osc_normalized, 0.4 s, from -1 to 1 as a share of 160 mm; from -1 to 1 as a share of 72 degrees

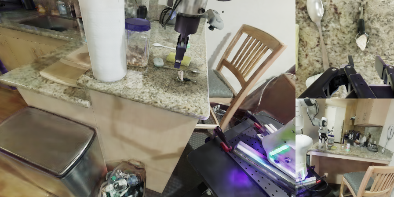R 407 264 75, 0 -2 -100, -72 69 -1, 40. Camera 33 631 329, 63 -41 -66, -49 -87 8

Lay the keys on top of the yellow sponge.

[-0.087, -0.089, -0.023, 0.003, 0.002, 0.014, 0.07]
